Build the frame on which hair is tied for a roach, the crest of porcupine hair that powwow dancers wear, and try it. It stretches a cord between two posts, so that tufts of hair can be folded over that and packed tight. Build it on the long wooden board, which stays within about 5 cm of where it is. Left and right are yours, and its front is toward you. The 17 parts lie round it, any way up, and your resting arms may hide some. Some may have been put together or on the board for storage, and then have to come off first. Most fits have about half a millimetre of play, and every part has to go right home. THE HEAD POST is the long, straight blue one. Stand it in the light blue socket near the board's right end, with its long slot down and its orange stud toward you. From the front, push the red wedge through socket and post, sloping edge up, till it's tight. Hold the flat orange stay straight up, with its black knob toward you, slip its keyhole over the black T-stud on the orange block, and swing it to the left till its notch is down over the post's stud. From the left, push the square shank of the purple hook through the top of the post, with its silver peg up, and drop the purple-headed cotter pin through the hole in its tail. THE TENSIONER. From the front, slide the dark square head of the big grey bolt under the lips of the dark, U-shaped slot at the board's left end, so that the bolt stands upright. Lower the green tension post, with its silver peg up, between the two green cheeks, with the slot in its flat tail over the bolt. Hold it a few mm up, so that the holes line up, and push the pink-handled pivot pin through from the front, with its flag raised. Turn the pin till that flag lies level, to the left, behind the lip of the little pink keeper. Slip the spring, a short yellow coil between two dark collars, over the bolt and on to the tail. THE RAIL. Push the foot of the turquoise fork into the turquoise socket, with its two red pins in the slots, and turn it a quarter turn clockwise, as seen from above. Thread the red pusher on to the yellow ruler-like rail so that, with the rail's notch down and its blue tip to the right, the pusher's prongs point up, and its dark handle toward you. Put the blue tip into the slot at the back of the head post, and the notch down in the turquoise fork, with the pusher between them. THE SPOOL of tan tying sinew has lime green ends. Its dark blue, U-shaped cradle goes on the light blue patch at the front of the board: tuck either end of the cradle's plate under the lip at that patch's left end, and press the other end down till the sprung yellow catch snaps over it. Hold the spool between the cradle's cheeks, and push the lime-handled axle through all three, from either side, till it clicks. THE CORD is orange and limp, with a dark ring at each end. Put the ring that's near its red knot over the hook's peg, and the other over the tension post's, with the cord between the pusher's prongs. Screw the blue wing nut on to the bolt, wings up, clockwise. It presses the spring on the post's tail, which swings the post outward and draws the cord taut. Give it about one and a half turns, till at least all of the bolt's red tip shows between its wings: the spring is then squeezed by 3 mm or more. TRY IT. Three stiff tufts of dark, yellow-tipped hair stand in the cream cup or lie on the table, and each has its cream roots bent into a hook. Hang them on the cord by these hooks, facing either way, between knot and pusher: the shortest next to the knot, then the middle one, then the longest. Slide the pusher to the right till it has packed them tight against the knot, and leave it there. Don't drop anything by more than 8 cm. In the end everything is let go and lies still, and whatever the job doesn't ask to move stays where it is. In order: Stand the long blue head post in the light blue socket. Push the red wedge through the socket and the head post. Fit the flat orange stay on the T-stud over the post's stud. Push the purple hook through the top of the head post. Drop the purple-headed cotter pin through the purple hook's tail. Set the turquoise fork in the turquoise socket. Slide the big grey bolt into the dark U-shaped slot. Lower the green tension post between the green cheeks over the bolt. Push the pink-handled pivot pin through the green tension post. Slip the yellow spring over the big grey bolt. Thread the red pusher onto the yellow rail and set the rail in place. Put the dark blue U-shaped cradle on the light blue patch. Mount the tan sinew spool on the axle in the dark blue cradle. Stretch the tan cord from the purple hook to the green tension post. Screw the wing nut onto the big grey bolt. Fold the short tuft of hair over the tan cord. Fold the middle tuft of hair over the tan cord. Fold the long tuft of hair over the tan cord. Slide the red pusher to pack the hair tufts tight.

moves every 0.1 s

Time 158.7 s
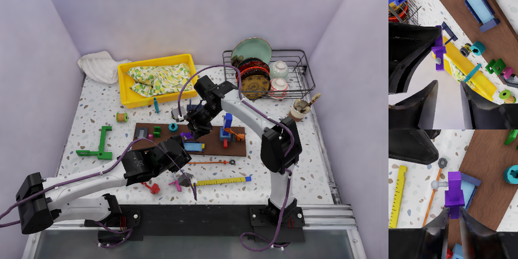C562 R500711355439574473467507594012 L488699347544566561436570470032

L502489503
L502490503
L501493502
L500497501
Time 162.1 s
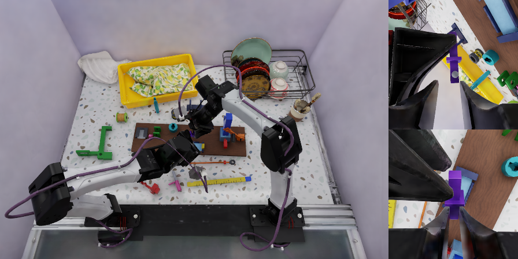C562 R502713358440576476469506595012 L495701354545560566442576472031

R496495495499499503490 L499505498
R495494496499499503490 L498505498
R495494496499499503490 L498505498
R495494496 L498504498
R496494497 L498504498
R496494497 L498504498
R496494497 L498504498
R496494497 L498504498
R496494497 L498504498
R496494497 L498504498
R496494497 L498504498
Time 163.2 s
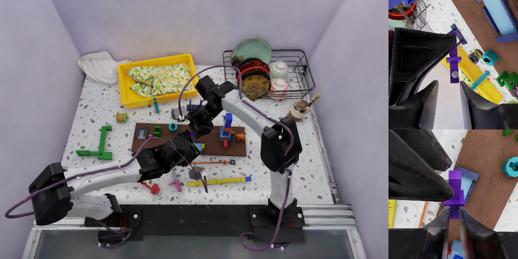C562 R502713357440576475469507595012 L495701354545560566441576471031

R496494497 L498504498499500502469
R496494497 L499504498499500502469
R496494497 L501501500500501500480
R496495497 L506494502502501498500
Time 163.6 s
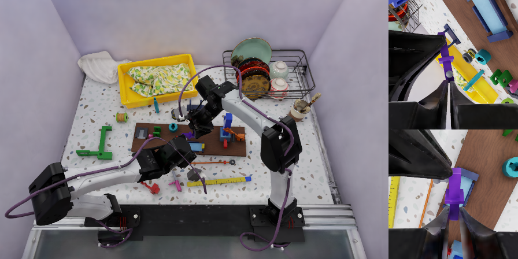C562 R502713357440576475469507595012 L493704353542563565439573469004

R496495497 L506494502502501498500
R497495497 L505494502502501498500
R497495497 L505494502502501498498
R497495497 L505494502502501498498
R497495497 L505494502502501498498
R497495497 L505494502502501498498
R497495497 L505494502502501498498
R497495497 L505494502502501498498
R497495497 L505494502502501498498
R497495497 L505494502502501498498
R497495497 L505494502502501498498
R497495497 L505494502502501498498
R497495497 L505494502502501498498
R497495497 L505494502502501498498
R497495497 L505494502502501498498
R497495497 L503497500501501499498
R497495497 L500500499500500500498
R497495497 L500500500500500500530
R497495497 L500500500500500500530
R497495497 L500501499500500500526
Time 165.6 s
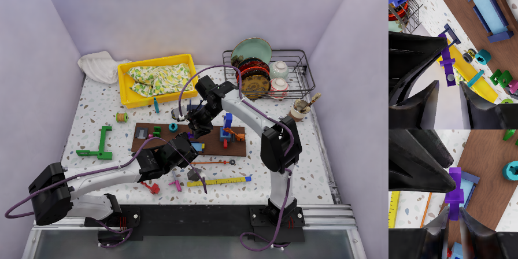C562 R501712357439575474469507595012 L493704353543563565440573468029

R499497499
R510511512503503495490 L504490501502501497500
R510512515503504495490 L506490500502502497500
R509511515503504495490 L506490500502502497500
R509511514503503495490 L498488494501501500500
R509511513503503495490 L492487489500500501500
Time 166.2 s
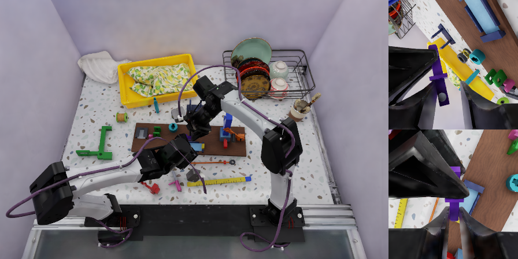C562 R498709353436571470465508593012 L492706353540566564438571466032

R509511512503503496490 L490486488
R509512512504503495490 L489475483501500500500
R510513513504503494490 L490466478503500498500
R510513513504503494490 L492468482503500498500
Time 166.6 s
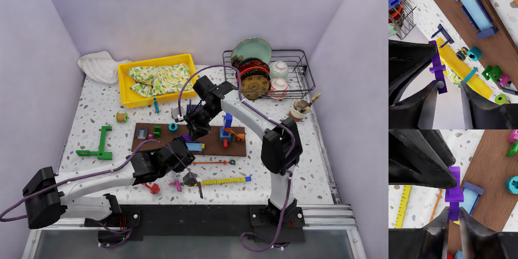C562 R498709353436571470465508593012 L490703347542567562437570467032

R509512511503503494490 L494472490504499497500
R506510506502502495490 L496476502505497497500
R502508498500500497490 L500476506506496496500
R500507495498499498490 L502474507506496495500
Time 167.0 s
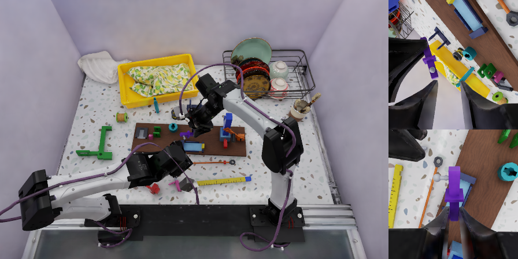C562 R501710357438574476469504595012 L488703344541569559434568467032

R499506494497499499490 L502474507506496494500
R499504494497499499490 L503475507506497494500
R499503494497499499490 L502480506505498495500
R499503495 L502487503503499497500
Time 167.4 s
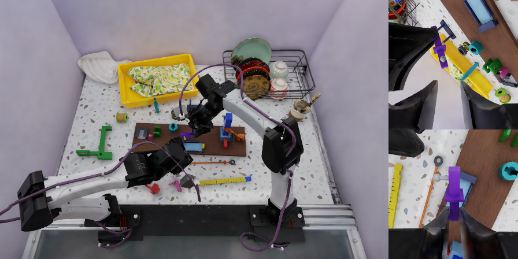C562 R501710357438575476469505595012 L488698346541565564438571467032

R499503495 L502493502502500498500
R499503495 L503497501
R498501496 L502500501
R498499497
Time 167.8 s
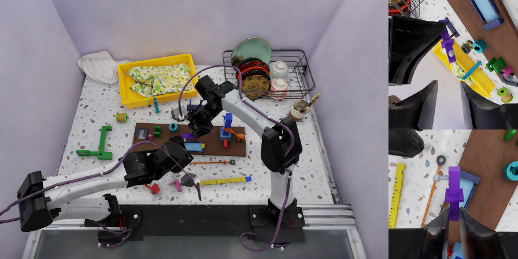C562 R501712356439575474468507595012 L488696346542563565439573468032

R498498499
R499498500 L501502499
R499498501 L501502499
R499498501 L500503499
R499498501 L500503499
R498498501 L500502499
R499498501 L500503499
R499498501 L500503499
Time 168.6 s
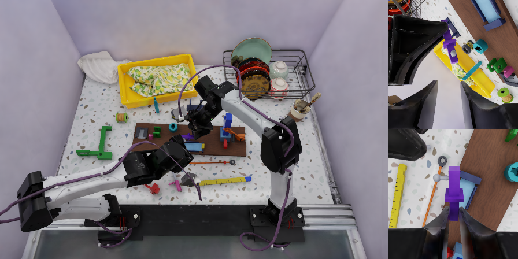C562 R501712356439575473468508594012 L489696346542563565440573468032

R499498501 L500503499
R499498501 L500503499
L500503499
L500503499
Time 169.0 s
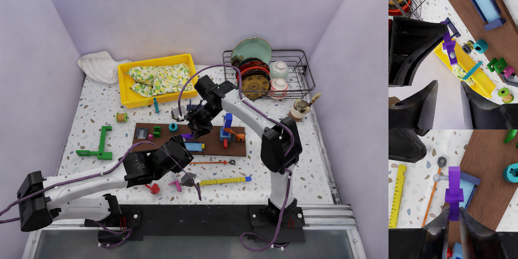C562 R501711356439574473468507594012 L489696346543563565440573469032

L500502499
L500502499
L501499502504496495500
L503495504509493489500
L503494505513490485500
L502491506515487481500
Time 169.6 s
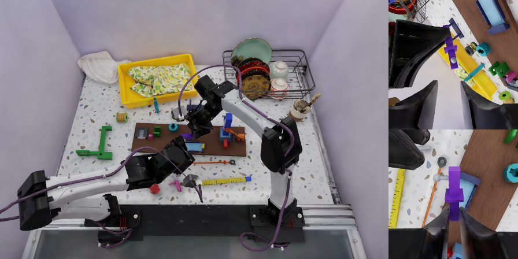C562 R501711356439574473468507594012 L490698346545557569444578472032

L502493506515487481500
L501496505515487481500
L501503506511490486500
L502506507507492490500
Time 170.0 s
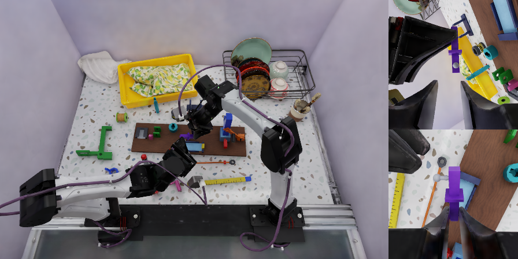C562 R501711356439574473468507594012 L492699346547543577455587479032

L502506509505494493500
L501504508503495495500
L498506508502495498500
L496507508501495500500
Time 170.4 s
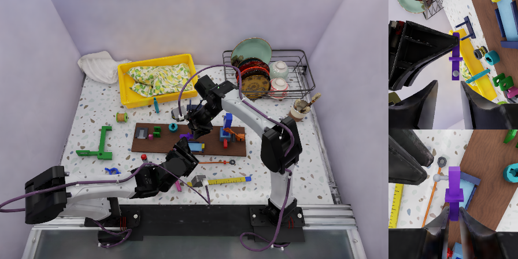C562 R501711356439574473468507594012 L494701347547539579459589480032

L495509509500495502500
L494510510500495503500
L494508509500496502500
L495504506500497501500
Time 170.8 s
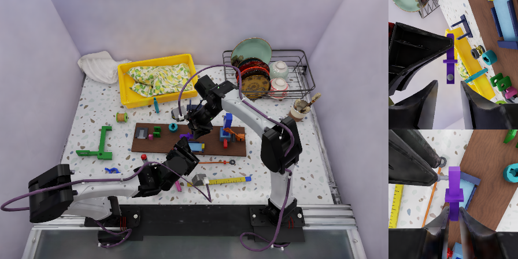C562 R501711356439574473468507594012 L493703349545541579458588479032

L496501505
L496501503
L497501503
L497501503
L497501503
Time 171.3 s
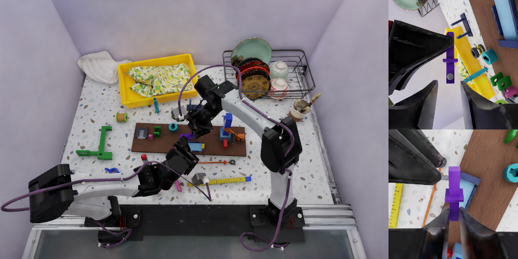C562 R501711356439574473468507594012 L493703349544541580458588478032

L498501502
L499502501
L499502500
L499502500
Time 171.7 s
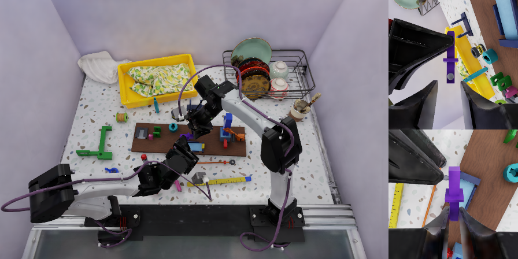C562 R501711356439574473468507594012 L493703350544540580459588478032

L499502500
L499502500
L499501500
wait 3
L501500503
L504501507501500499500
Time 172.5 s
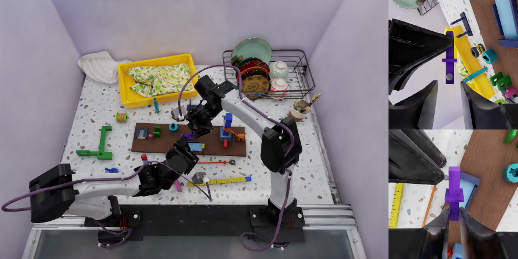C562 R501711356439574473468507594012 L493703350544541580458588478032

L505501507
L506501508
L506499507
L507499507501502498500
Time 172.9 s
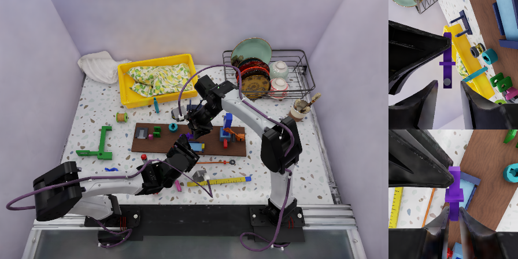C562 R501711356439574473468507594012 L493705352542540581458588478032

L506501507
L507502507500502499500
L506503507
L506503505
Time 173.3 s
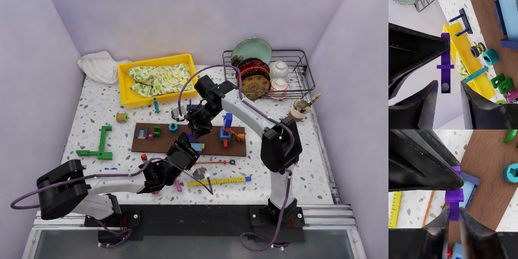C562 R501711356439574473468507594012 L492706355540540582458588478032

L507501502
L507498500499503498500
L507498499499503498500
L506499499499503499500
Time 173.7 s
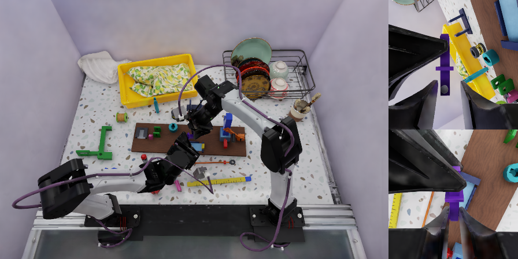C562 R501711356439574473468507594012 L493706355541540582458588478032

L506499499499503499500
L505498500
L504498500
L503497500
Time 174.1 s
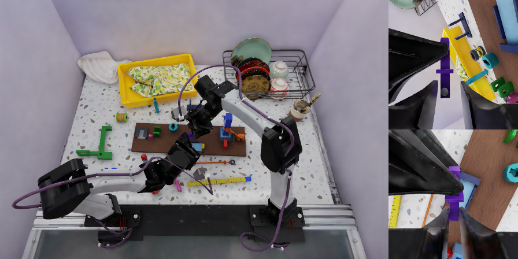C562 R501711356439574473468507594012 L494707355543541581458588478032

L502497501
L501497501
L501497501
L501497501
L501497501
L501497501
L501497501
L501497501
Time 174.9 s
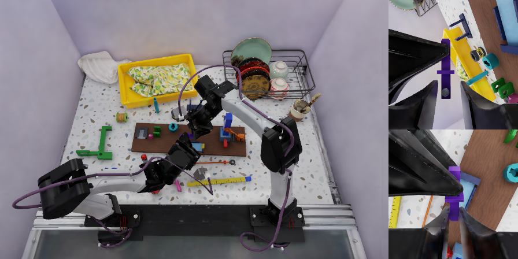C562 R501711356439574473468507594012 L494707355543541581458588478032

L500498501
hold
hold
hold
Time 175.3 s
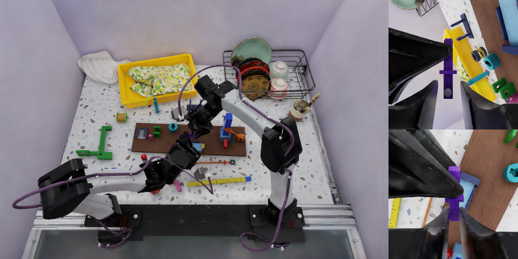C562 R501711356439574473468507594012 L494706355543540581458588479032

L499500500500499500468
L499500500500499500468
L499500500500499500480
L500500500500500500489
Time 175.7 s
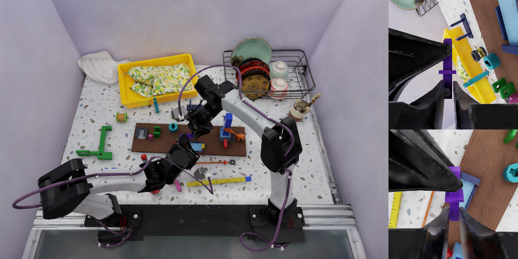C562 R501711356439574473468507594012 L494706355543540581458588478012

L500500500500500500489
L500500500500500500489
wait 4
R500501500500500500517
R500500500500500500517
R500500500500500500515
hold
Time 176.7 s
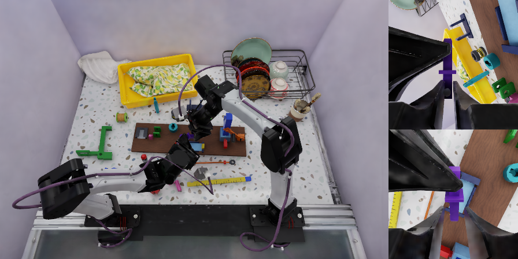C562 R501711356439574473468507594027 L494706355543540581458588478012

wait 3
R508494498499499499500
R516488496497498498500
R521477504498499499500
R523468514501500501500
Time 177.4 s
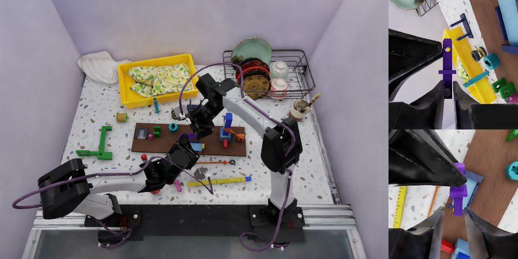C562 R503707356439575473468508594027 L494706355543540581458588478012

R519475513
R513488506
R507500496498498499500
R503502494498497499500
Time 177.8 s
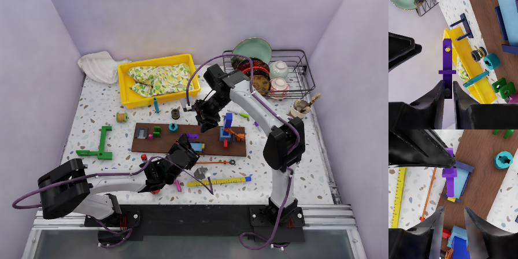C562 R507702360438575476470506595027 L494706355543540581458588478012

R502502496499497500500
R501501497
R501501497
hold
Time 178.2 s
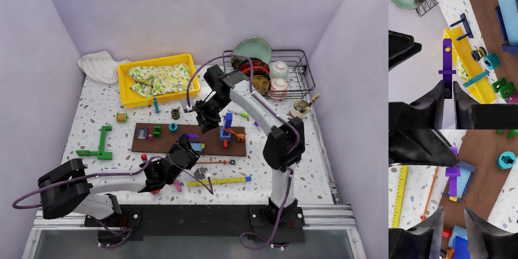C562 R508702359439575474468507595027 L494706355543540581458588478012

hold
hold
hold
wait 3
R510489502499507496500 L503505502493500499490
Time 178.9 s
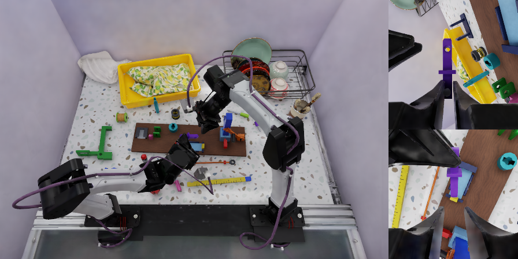C562 R508703359439574474468507594027 L494706355543541581458588478012

R519478503499513491500 L507511504486501499490
R521476503499513491500 L508512505485501499490
R528471507501517489500 L511514505481502497490
R536469508502520488500 L512517503478503496490
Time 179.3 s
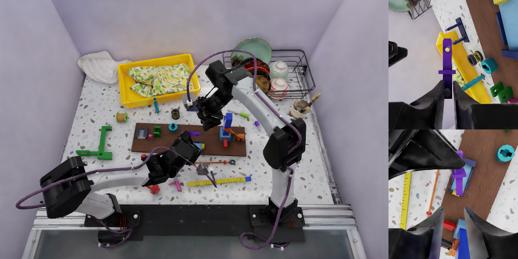C562 R509698360440576476474509596027 L496706358543547577460586470012

R534471507502518490500 L511516501480503496490
R538467509505520491500 L513511502479503493490
R541466510507521492500 L515508502477503491490
R535471508507518493500 L513507501480503492490
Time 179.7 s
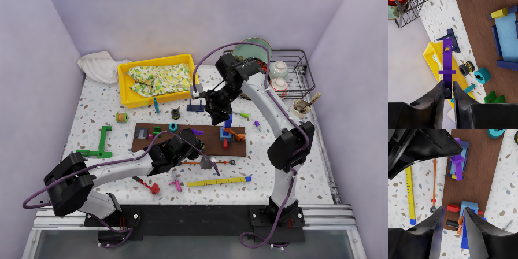C562 R519691363443581487493510599027 L500707362546558567465581454012

R539473512508520493500 L513504502479502490490
R542477514509522492500 L513506498477503490490
R548483517509525491500 L513506498473503489490
R553486519510527490500 L513504498472503488490
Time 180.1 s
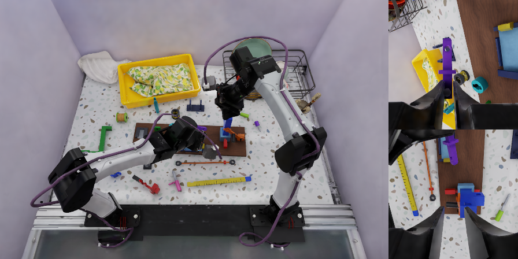C562 R528687366446584498508507599027 L502706365550563559472576442012

R552493519511528489500 L511505494471503488490
R549498522511528489500 L509508490470503488490
R547503523511528488500 L508509488469503489490
R545505526512529489500 L508508486468503489490
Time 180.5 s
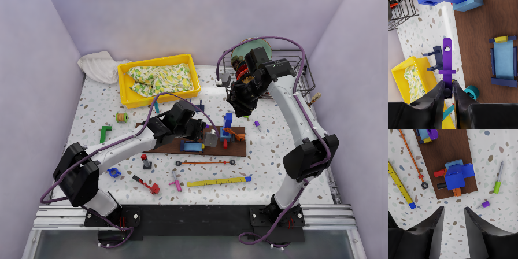C562 R543688369456589515533500594027 L504705368557570543482562424012

R543507527513530489500 L508506486468503489490
R541508528514530489500 L508505485468502489490
R539508529514530489500 L508504484468502489490
R537509531515530490500 L509503483467502489490
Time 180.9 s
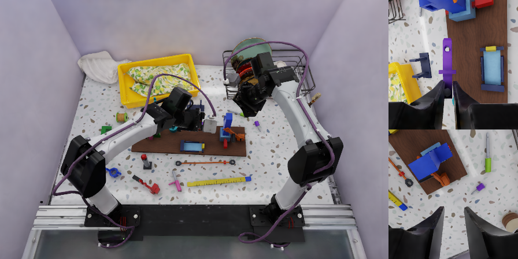C562 R553695374470592527553492585027 L505705369563573527489543410012

R536513531515531490500 L511501484467501488490
R535515530515532491500 L512498485467501488490
R533516530516532491500 L515496487468501487490
R531517531517532492500 L517494489468500487490
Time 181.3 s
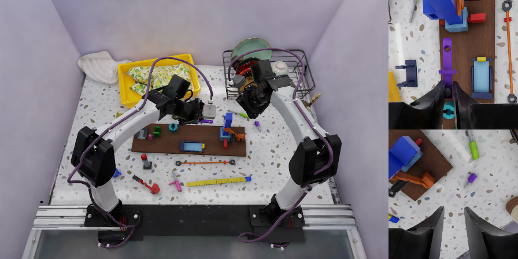C562 R559703377484593534568485572027 L507704371568572514494524403012

R529520530517533493500 L520493494471500487490
R527523530518533493500 L523492497474500488490
R522513526516526495500 L518494493480501491490
R520517524515525495500 L518496488486503494490
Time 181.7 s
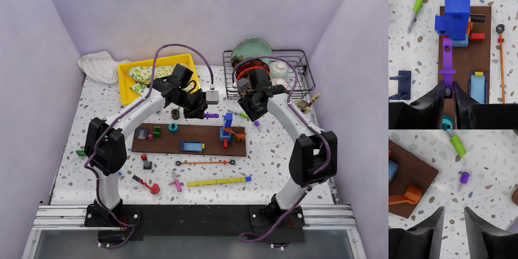C562 R564714381499590543582477552027 L513702375575567503499505400012

R518521522514524496500 L518498485491504496490
R518525518512523496500 L518497486494504496490
R516527511508520495500 L515498487495504496490
R514520509507516495500 L512500486495504497490
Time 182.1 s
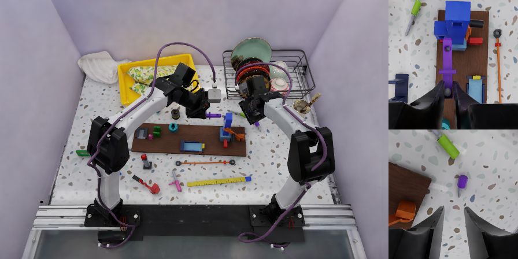C562 R567723382507589545588473540027 L515702375575566502500503400012

R513515507507513496500 L510499488495504497490
R513513505506511496500 L508499489495504497490
R512511504506510496500 L508499489496504497490
R511509505505509496500 L507499488495504497490
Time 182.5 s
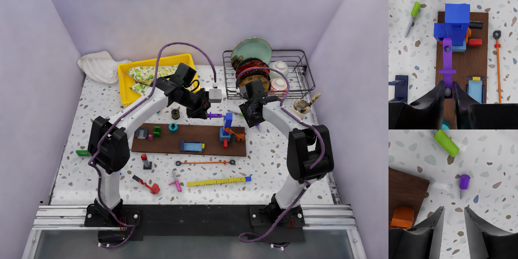C562 R568728381510589544590473535027 L516702374575566501499502400012

R511507505505509495500 L507499489496504497490
R511506505505509495500 L505500490496503498490
R511507504505508495500 L503501494497502499490
R511508503504508495500 L501501497
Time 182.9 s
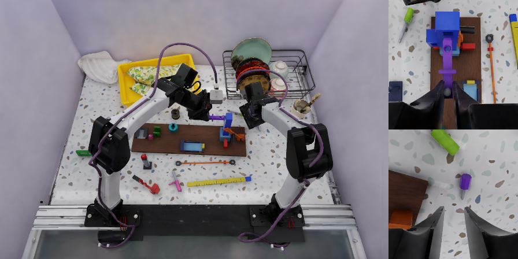C562 R569730381512590543590472533027 L518702372577564497496499400012

R510505504505507496500
R509502506505507496500
R509500506506506496500
R509498507506506496500 L499499501
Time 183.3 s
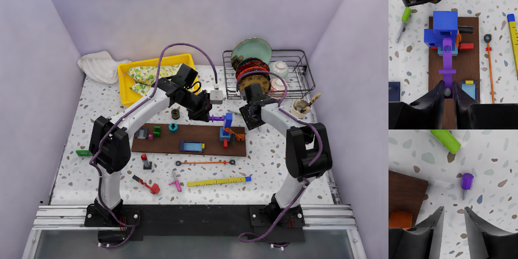C562 R569732380512590542590473533027 L518702372577564496496498400012

R509498507506506496500 L499499501
R509498506505506496500
R508498505505506496500
R507497504504504497500
